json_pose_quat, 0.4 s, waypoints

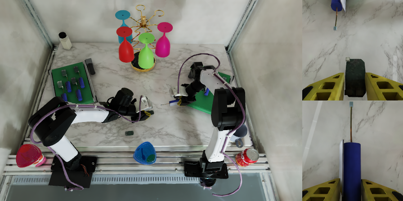R 327 -177 72, -11 47 -87, 95 30 5, 22. L 250 -22 75, 23 -78 -58, -96 -28 0, 23. Camera -175 -30 946, 49 0 -87, 4 -100 3
{"right": {"position": [0.327, -0.177, 0.072], "rotation": [0.188, -0.570, -0.783, -0.166], "gripper": 0.022}, "left": {"position": [0.250, -0.022, 0.075], "rotation": [0.274, 0.711, -0.534, 0.366], "gripper": 0.023}}

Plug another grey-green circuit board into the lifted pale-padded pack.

{"right": {"position": [0.318, -0.169, 0.067], "rotation": [0.219, -0.577, -0.772, -0.151], "gripper": 0.000}, "left": {"position": [0.258, -0.025, 0.077], "rotation": [0.267, 0.723, -0.523, 0.365], "gripper": 0.000}}
